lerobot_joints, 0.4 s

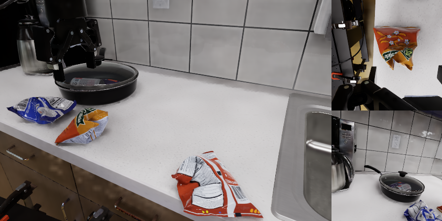R joints 18 -29 -18 -158 -9 129 100, 359 14 163, -1 4 -100, 100 -6 -1, 87. Camera -10 -328 323, 82 31 -47, 35 -94 -1
{"j1.pos": 18.2, "j2.pos": -29.1, "j3.pos": -17.6, "j4.pos": -157.8, "j5.pos": -9.2, "j6.pos": 129.4, "j7.pos": 99.6, "grip.pos": 100}

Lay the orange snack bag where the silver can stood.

{"j1.pos": 16.9, "j2.pos": -28.9, "j3.pos": -16.4, "j4.pos": -158.0, "j5.pos": -10.9, "j6.pos": 129.6, "j7.pos": 100.9, "grip.pos": 100}
